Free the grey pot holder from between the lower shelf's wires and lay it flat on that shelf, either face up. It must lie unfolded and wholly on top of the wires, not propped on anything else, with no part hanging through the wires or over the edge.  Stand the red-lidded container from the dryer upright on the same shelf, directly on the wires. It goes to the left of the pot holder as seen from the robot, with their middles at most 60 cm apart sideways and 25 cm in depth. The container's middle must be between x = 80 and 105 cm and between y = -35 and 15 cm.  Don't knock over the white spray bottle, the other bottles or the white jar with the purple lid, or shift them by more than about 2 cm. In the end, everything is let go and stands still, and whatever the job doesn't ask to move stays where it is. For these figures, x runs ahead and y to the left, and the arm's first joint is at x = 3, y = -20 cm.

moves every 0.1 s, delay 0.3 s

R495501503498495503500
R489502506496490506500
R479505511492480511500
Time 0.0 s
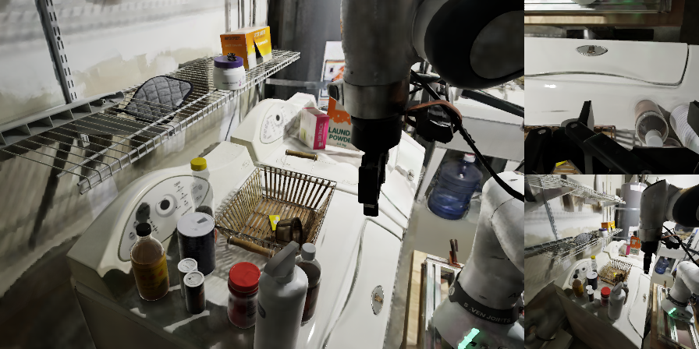C532 R552586366522598503460512409084e656523360

R472507515489473515500
R469509518488468517500
R468509518487466518500
R468509515486465519500
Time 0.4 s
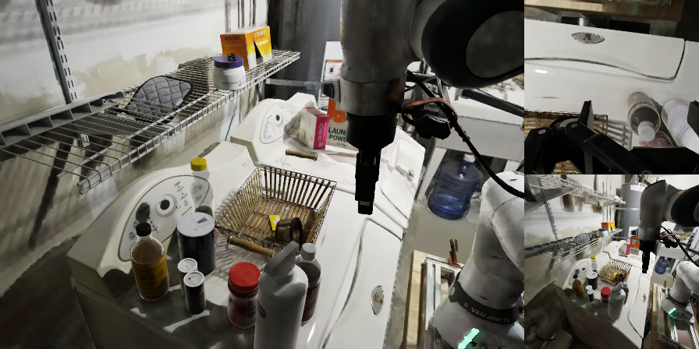C532 R547587368515599501471506405084e656522361

R467509513485464519500
R466510511485464519500
R465511510485464520500
R465513508485464520500
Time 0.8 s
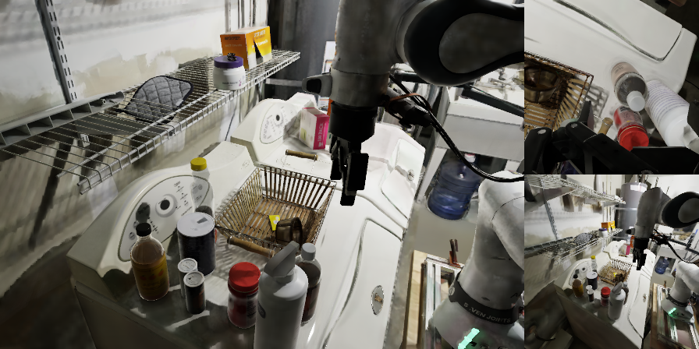C532 R537589374499600492505492400084e657522366

R465514506486464520500
R462518504486464520500
R458522502486465520500
R455527499486465520500
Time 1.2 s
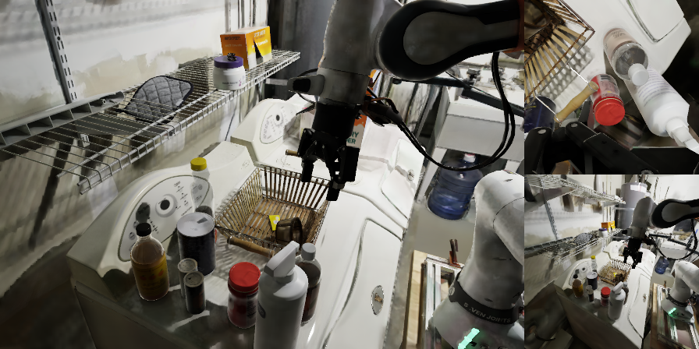C532 R527592378486596474542482411084e654521374

R452530498487465520500
R450531496487465520500
R449532496488465520500
R451530496489467519500
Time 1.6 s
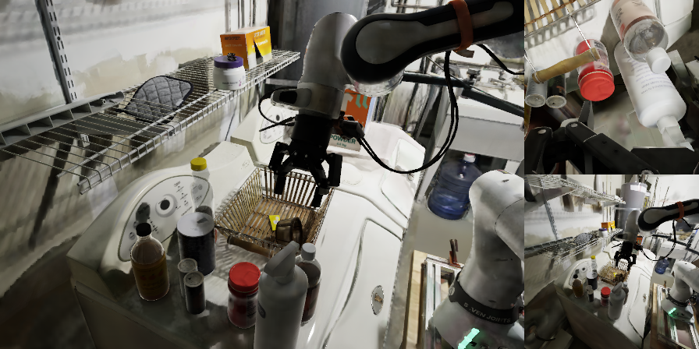C532 R518600378482587454574482435084e643519381

R456528496490469517500
R464519498492476513500
R471512499494482510500
R480503500496489506500
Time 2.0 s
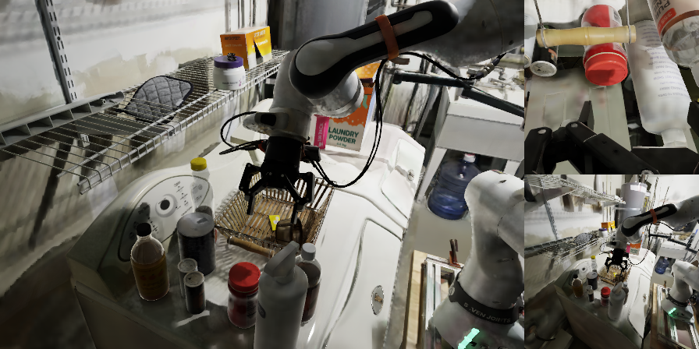C532 R506610376484577438594492466084e624518383

R487496500497493504500
R492491500497496503500
R495490500497498503500
R496490500497498502500
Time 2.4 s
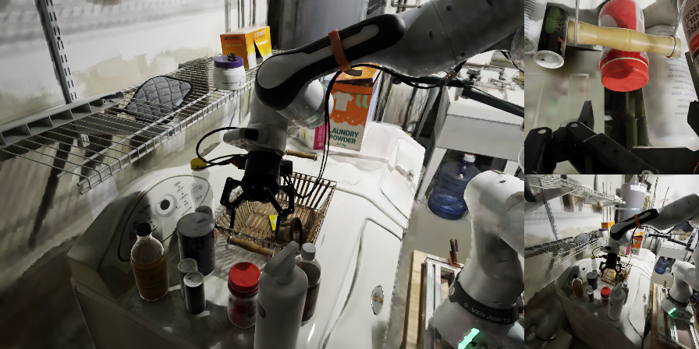C532 R500617376489573432598498482084e609519382

R497492500497499502500
R497494500
R498497500
hold
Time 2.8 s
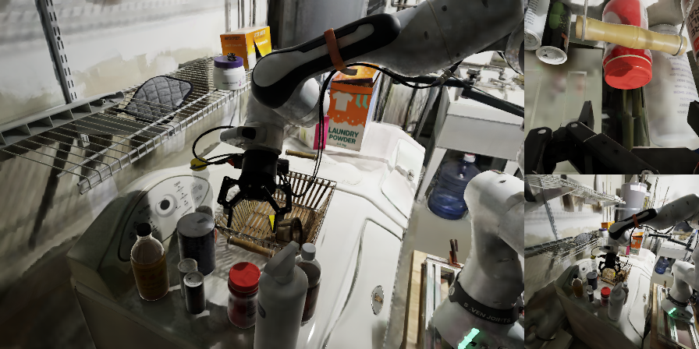C532 R499615376490572431599499485084e607520381

hold
hold
hold
hold
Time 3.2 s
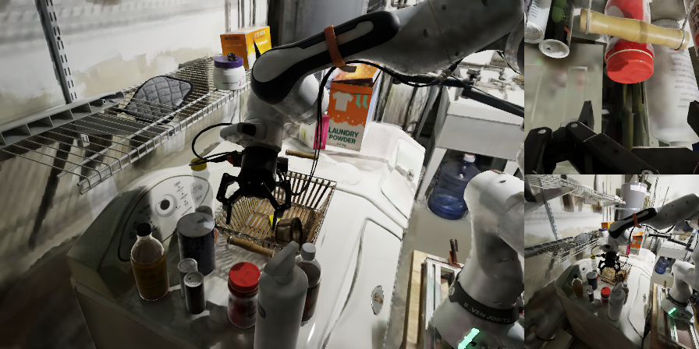C532 R498614376489571430599500485084e607520382

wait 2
R499507495
R499514489500499500500
R498526481
R497536476
R497540475501499500500
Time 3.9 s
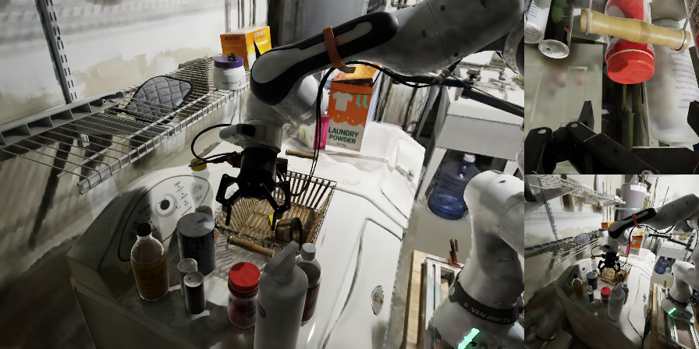C532 R498615376489571430599500485084e606520381

R498533482
R499528486
R499523489
R499520490
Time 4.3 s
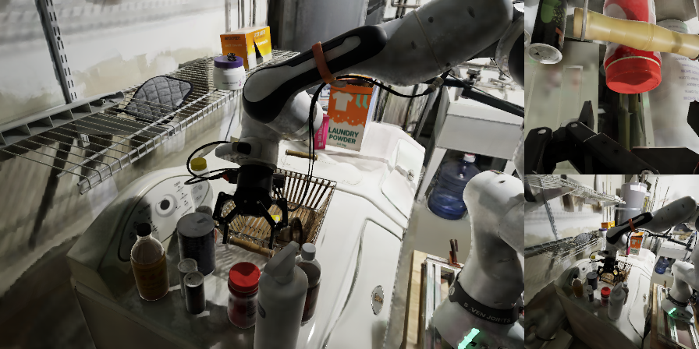C532 R497622369492570429599499487084e602521380

R500519490
R500517491
R501515492
R501514493
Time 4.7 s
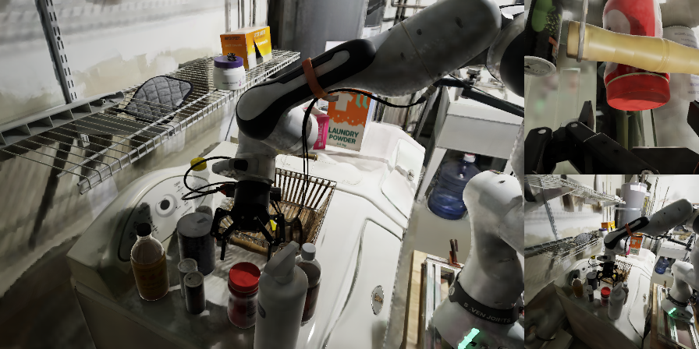C532 R496629366493570429599499488084e599522378

R501513494
R501513494
R502512495
R502510496
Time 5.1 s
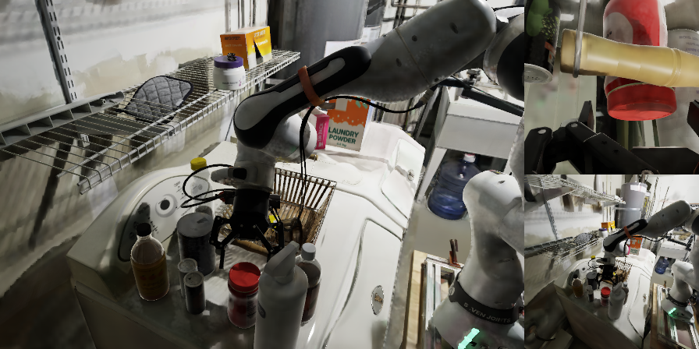C532 R496632364492570429599499488084e597523378

R502508497
R502506498
R502505498
R502505499
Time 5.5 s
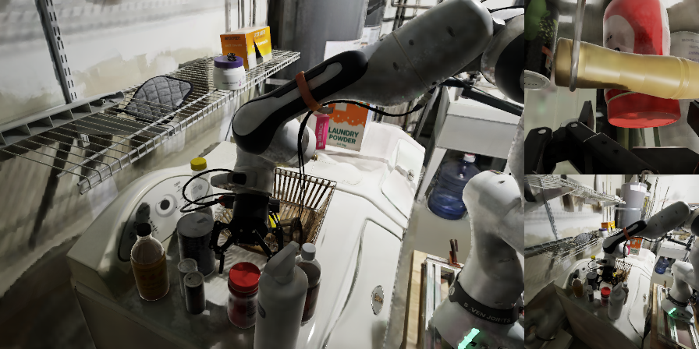C532 R496634362493570429599499488084e596524377

R503503498
R503501499
R503498500
R502496501
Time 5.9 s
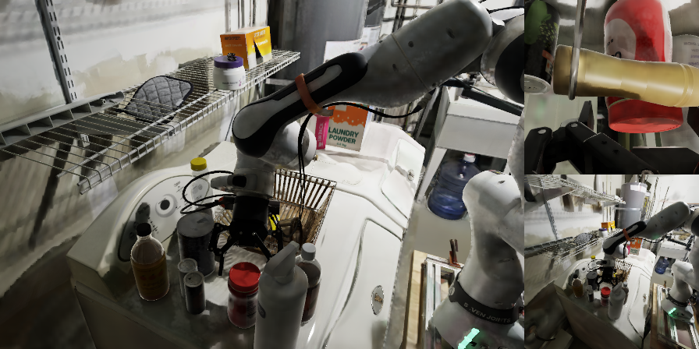C532 R495635362492571430599499488084e596524377

R502495501
R501496501
R501498501
hold
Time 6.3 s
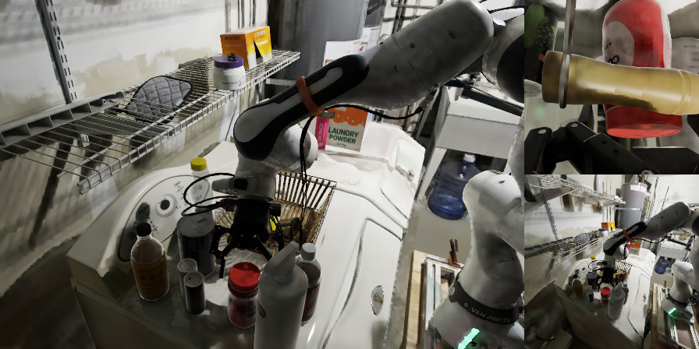C532 R496636362491571430599500487084e596523377

hold
hold
hold
hold
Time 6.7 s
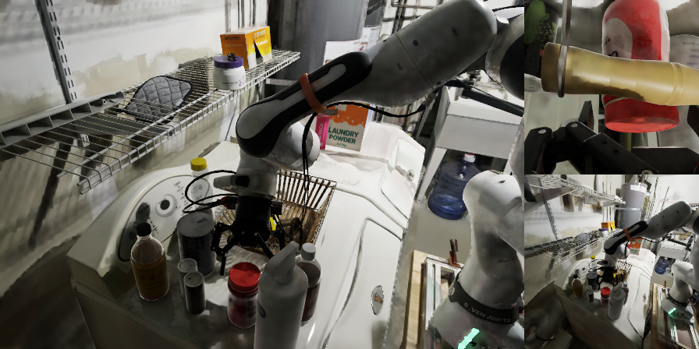C532 R496635362491571430599500487084e597523377

hold
R499501500500500500460
R499501500500500500460
R499501500500500500460
R499501500500500500460
R499501500500500500460
R499501500500500500460
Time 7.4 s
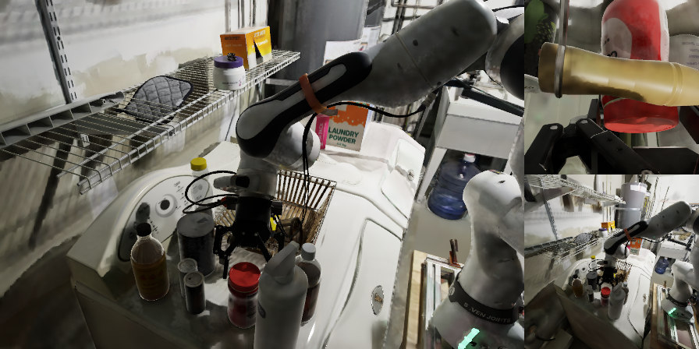C532 R496635362491571430599500487070e597523377

R499501500500500500460
hold
hold
hold
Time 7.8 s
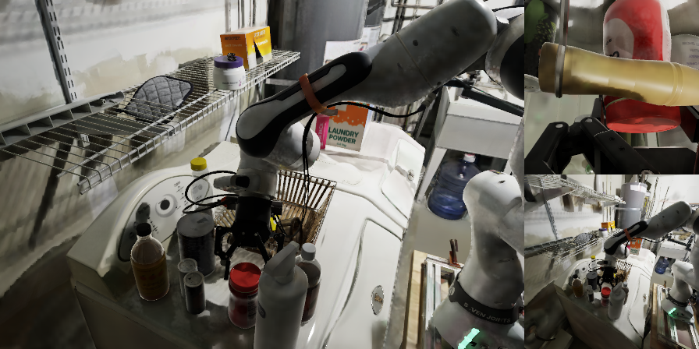C532 R496635362491571430599500487067e598523377

hold
R499491501
R498482501
R496462502
R495443503
R497429503
R500422504
R502423507500509497490
R502428509501517497490
R504432510501523497490
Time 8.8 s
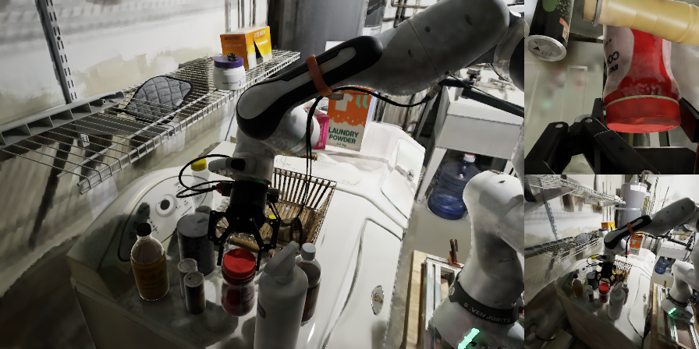C532 R493623362489570430599503486067e602521378

R504434510501526497490
R506436510500527497490
R507438510500528497490
R506441511500528498490
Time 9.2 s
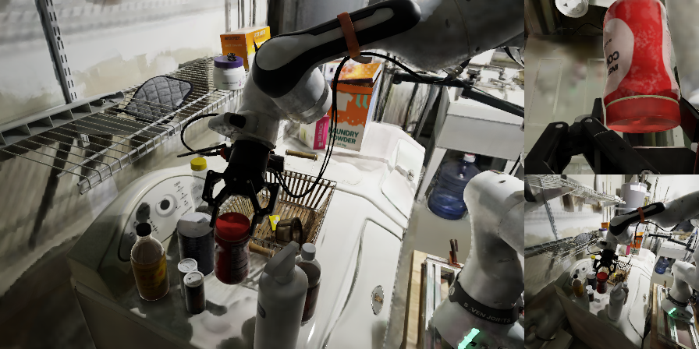C532 R489602365478570432596502471067e613519380

R504444512501529498490
R501448514501529498490
R498451515500529498490
R494455518500529498490
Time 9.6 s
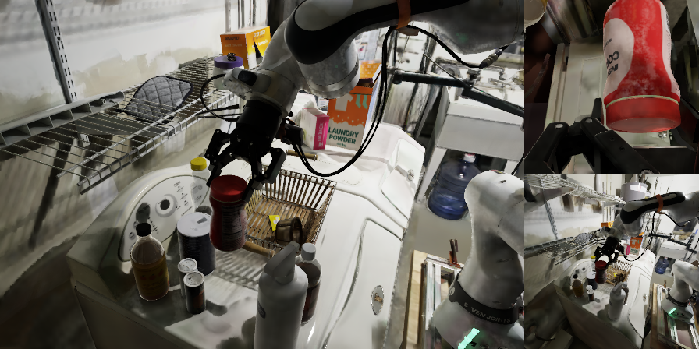C532 R487584368460570440584501446067e627517381

R490458521500529498490
R484460525500529498490
R478460528500529498490
R472464531500528498490
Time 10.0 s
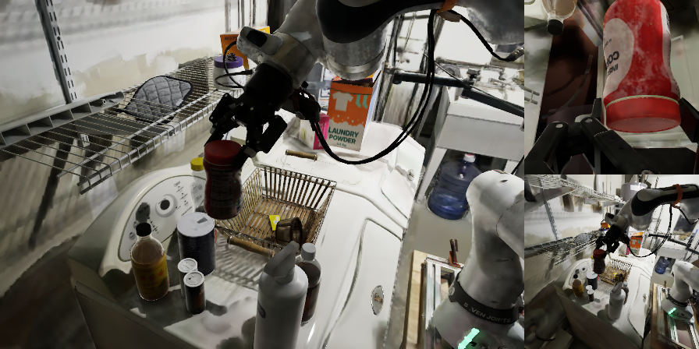C532 R484569372445570454565501424067e635517380

R468467532500528498490
R471477527500522498490
R467481528500521498490
R463483530500522499490
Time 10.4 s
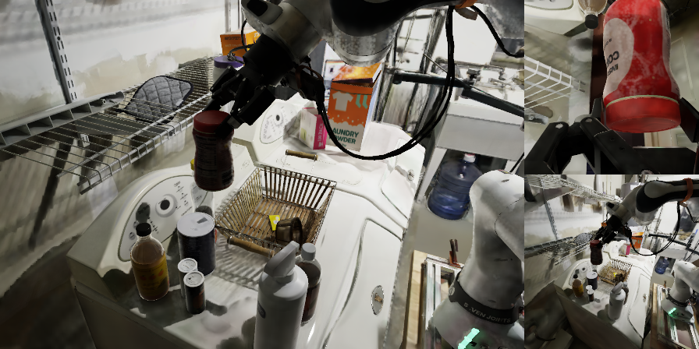C532 R478558379435570470542501409067e636517377

R466484528500520499490
R463484529500521499490
R460483530500523499490
R465484527500520500490
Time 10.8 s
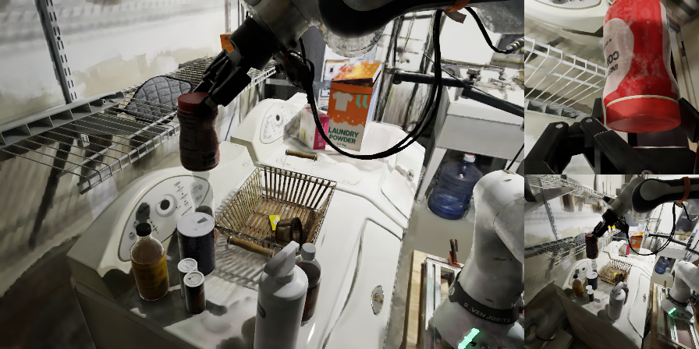C532 R472554385431570482525500403067e632517375

R462485528500520500490
R459485530500521500490
R462486528501519501490
R459488529500517501490
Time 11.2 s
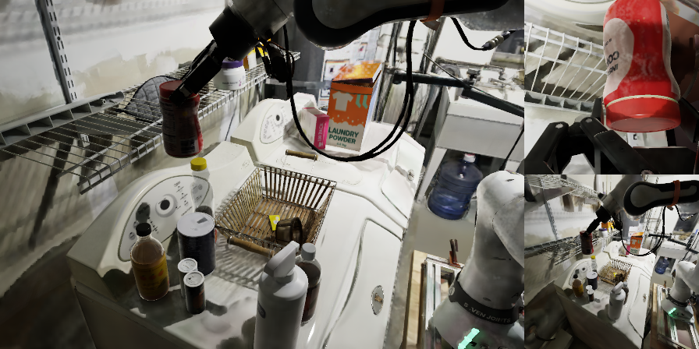C532 R462551393430571497504500400067e623517375

R456490530500516501490
R453490533500517500490
R461491527500514500490
R461494527500514499490
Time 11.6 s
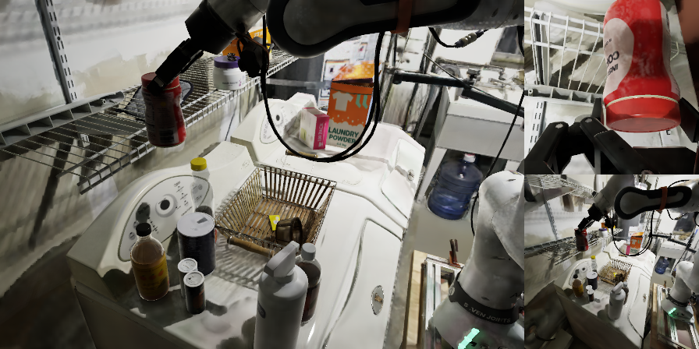C532 R452549400430571509487500401067e614518376

R460495528500515499490
R457495530500516499490
R463495526501514500490
R465499524501513500490
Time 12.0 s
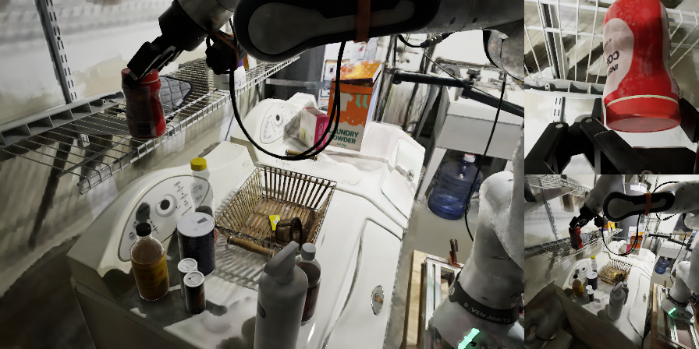C532 R442549407431571518475500403067e602521379

R469502521501512500490
R472503519501511499490
R476502516502510499490
R482503512502508500490
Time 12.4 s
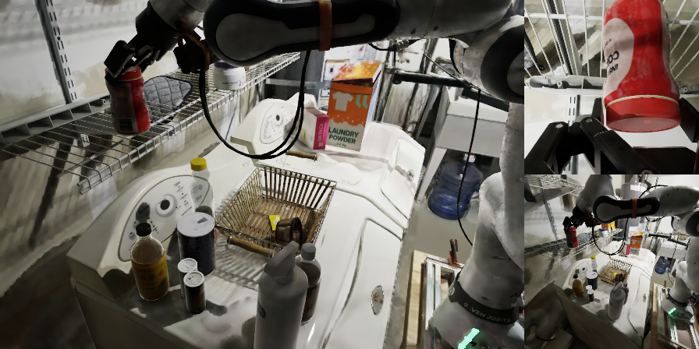C532 R432550413434571524465499406067e591526382

R488503508502506500490
R493503506502505500490
R496502505503504500490
R497501505503504500490
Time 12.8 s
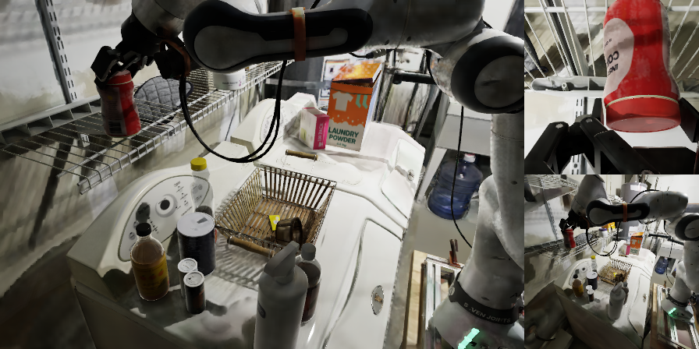C532 R426554417436571528459498409067e584531383

R497502504503504501490
R497503504503504501490
R497501503503504501490
R498500503502503501490
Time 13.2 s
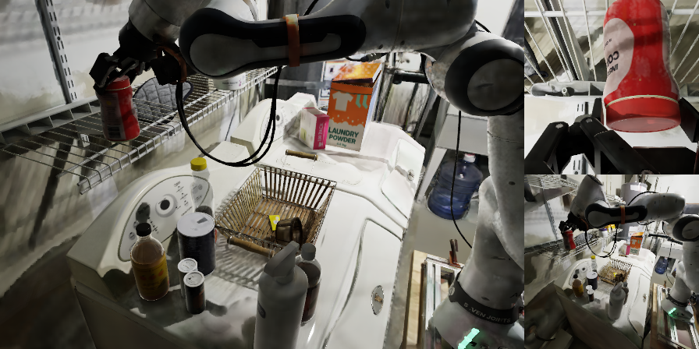C532 R425556418437572528458499409067e582532384

R499500503502503501490
R499499503502503501490
R499500502502503501490
R499500502502503501490
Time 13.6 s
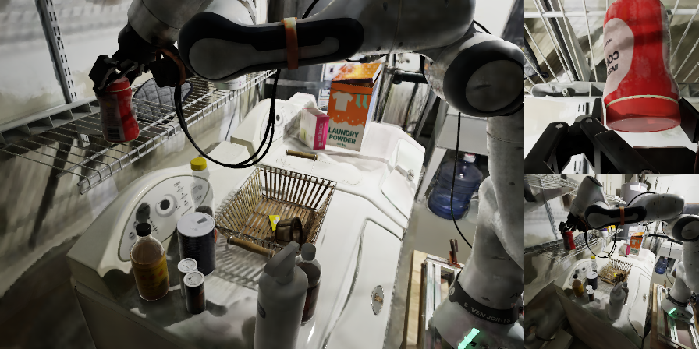C532 R424557418436572529458499409067e582532384

R499500502502502500490
hold
hold
hold
hold
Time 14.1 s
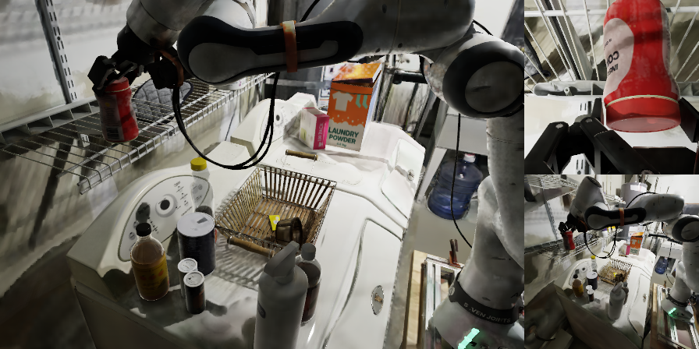C532 R424557418437571531456500410067e582532383

hold
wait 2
R500499500500500500518
R500499500500500500518
R500499500500500500518
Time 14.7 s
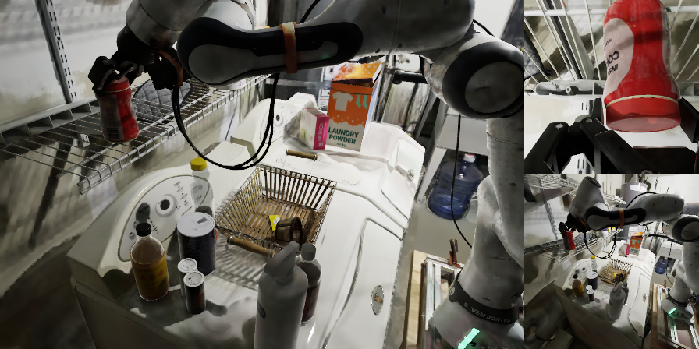C532 R424557419437571531456500410067e582532383

R500499500500500500512
hold
hold
hold
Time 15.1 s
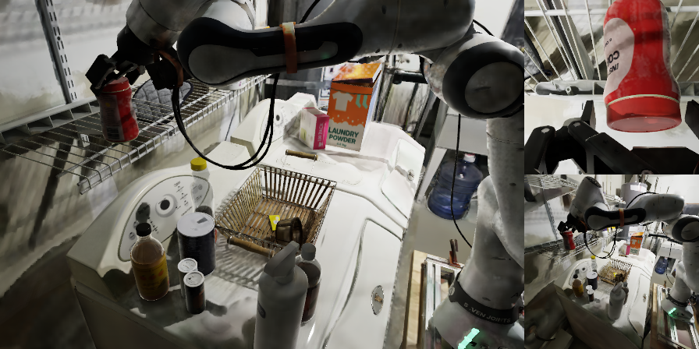C532 R424557419437571532456500410083e582532383

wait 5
R507493496
R514486493
R530472490
R545461488499500500500
R550472502496501502493
R550489515492501504493
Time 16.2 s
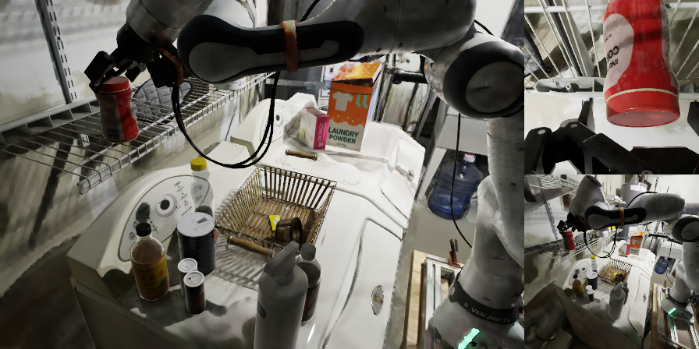C532 R424555418436570532456500410085e583531383

R546508527489501506494
R540518535489500508494
R537522538489499509493
R536521537490499509493
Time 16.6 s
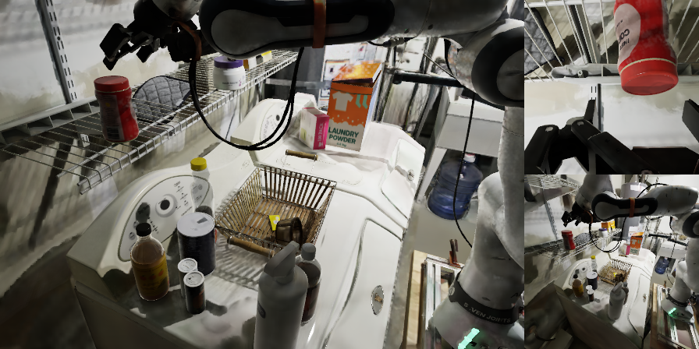C532 R433544420434569531454496411078e591526382

R529515523493498506500
R529512522493499507494
R529511523492499508494
R531513530491499509495
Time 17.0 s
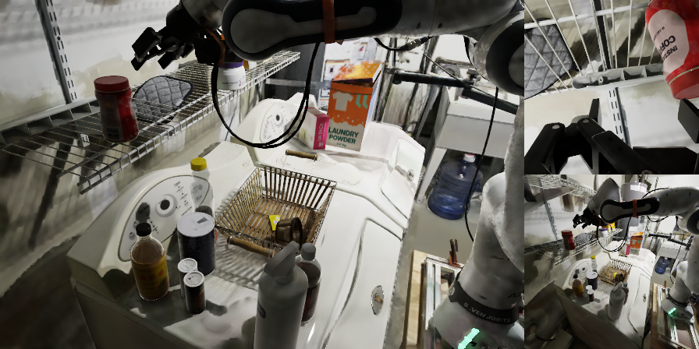C532 R440549434429566525453483413071e598523384

R528510525494500507500
R529510527495500507494
R528510527494500508494
R530512532492500509495
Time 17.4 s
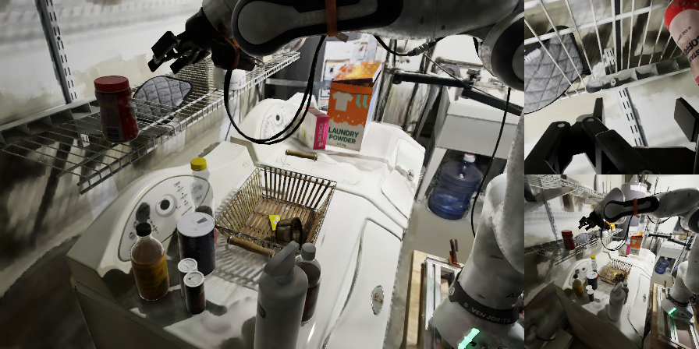C532 R444552441425563519455473415065e601522385

R527510526495501507500
R528510529495501507493
R528510529494501508493
R530511534493501509495
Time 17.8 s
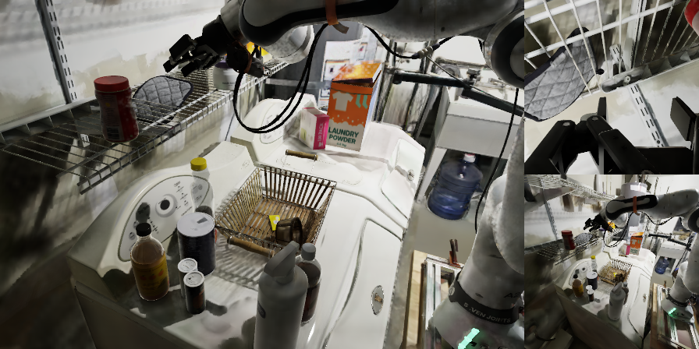C532 R449555450421559515457464417059e603522386

R526509527495501507500
R526511528495501506494
R525512528493500507494
R526514534492500508494
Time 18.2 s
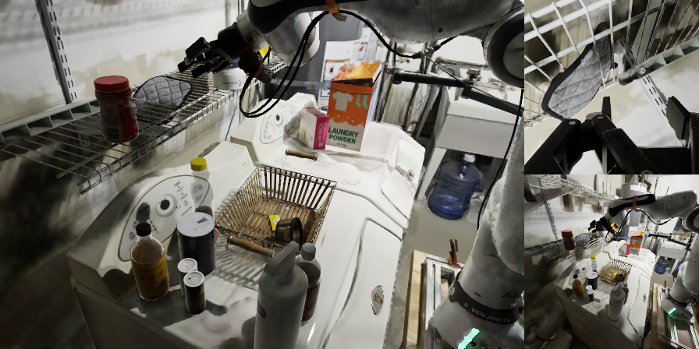C532 R455558462416553512460454421052e604522388

R522512527494500506500
R518515531493501507495
R512516532492501508494
R509516532492500509494
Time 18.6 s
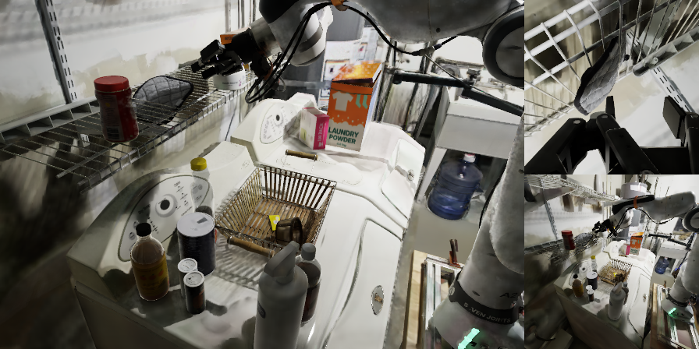C532 R460560469413549509462447424046e604522390

R495517528495500506500
R481517523498500504500
R470515514499500503500
R467514509500500503500
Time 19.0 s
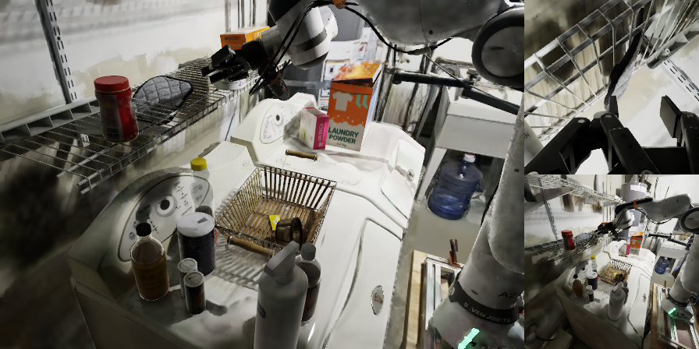C532 R465566479410544506465438430041e603523394

R469512507500500503500
R479507507500501503500
R483504508501502503500
R487503509501503503500
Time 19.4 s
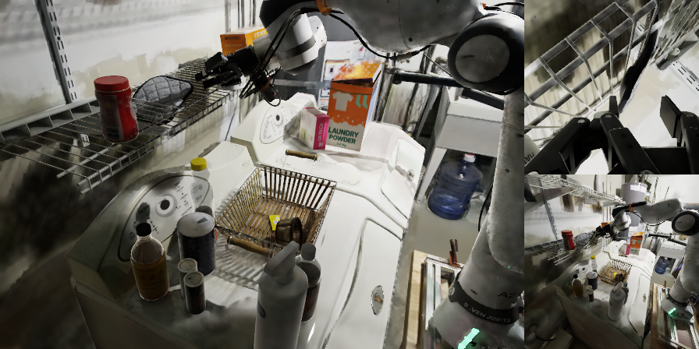C532 R458571482410543504466437430041e597527398

R488502508501503503500
R489503507501503502500
R489504507501503502500
R489504507500503502500
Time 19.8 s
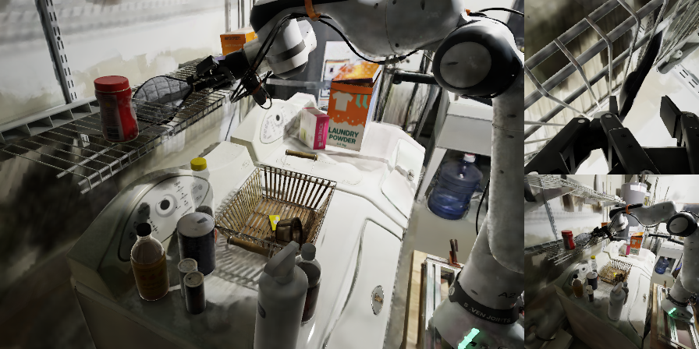C532 R453573482410543503467436430041e593530400

R489505507500503502500
R491504507500503502500
R494503507500503502500
R497501507500503502500
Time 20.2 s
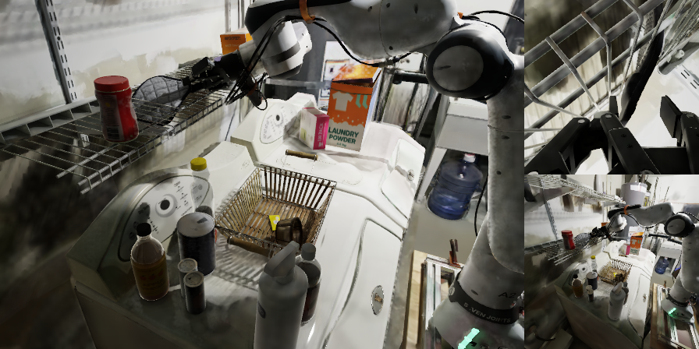C532 R450574482409542503468437430041e591531401

R499500507500503502500
R500499506500503502500
R501500506500503502500
R501500504
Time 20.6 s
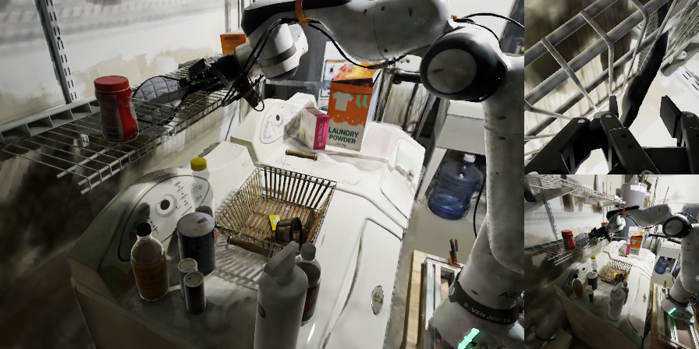C532 R448575483409542503468437430041e590532402

R501501503
hold
hold
hold
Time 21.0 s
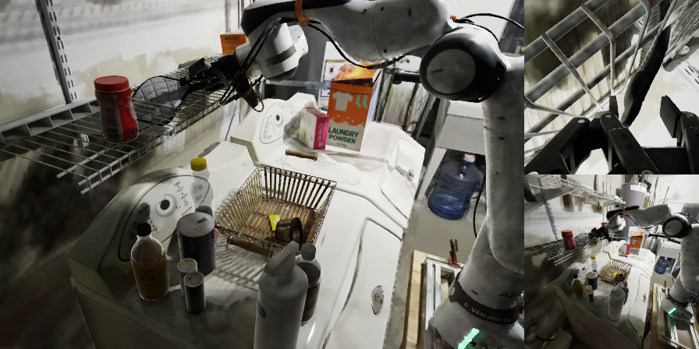C532 R448574484409541505467436431041e589533402

hold
hold
hold
hold
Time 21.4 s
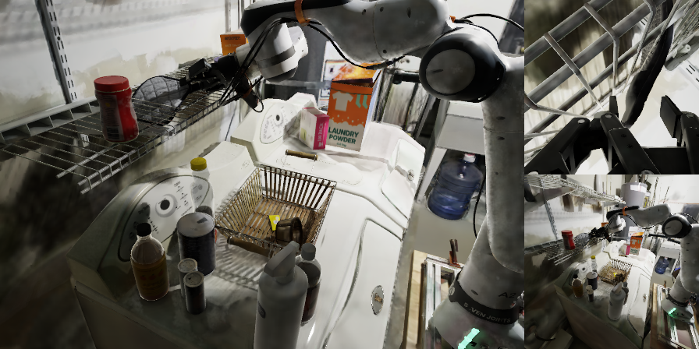C532 R448575484409540506467436430041e589533402

hold
hold
R501500499500500500460
R501500499500500500460
R501500499500500500463
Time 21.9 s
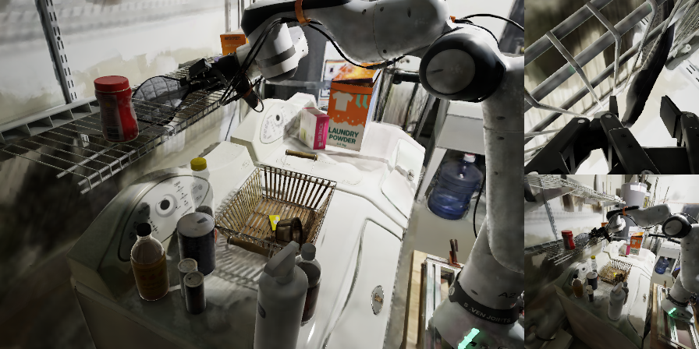C532 R448575485409540506467436430041e589533402

R501500499500500500472
R501500499500500499482
R501500499500500499491
hold
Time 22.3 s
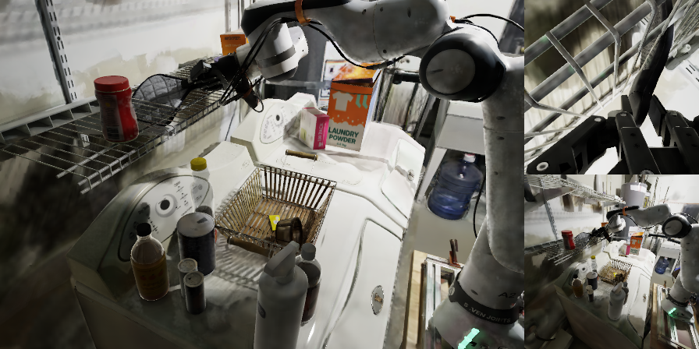C532 R448574484409540506467436430014e589533402

hold
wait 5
R501495499496500501496
R501489499493501503496
R502477498486501506496
